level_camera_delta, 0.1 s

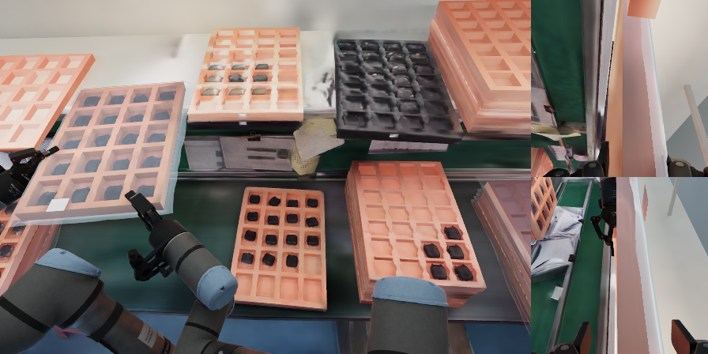R -340 619 452, -72 0 69, 0 -100 0, 72. L -598 623 626, 72 -8 69, -14 -99 3, 41. Camera 1138, -4 76 64, 100 5 0

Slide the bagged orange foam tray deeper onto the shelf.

R498500504500500500495 L500500500500500500461
